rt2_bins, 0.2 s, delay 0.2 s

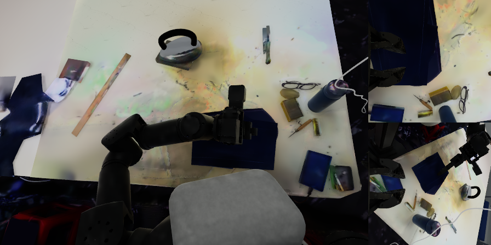R 235 -377 228, 34 63 -70, 80 -59 -14, 26. L 341 -76 87, 20 -26 -94, -12 -96 24, 34. Camera 156 2 854, 27 20 -94, 6 -98 -19

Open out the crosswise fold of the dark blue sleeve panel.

0 126 131 126 129 131 134 222 113 97 121 127 133 128 162
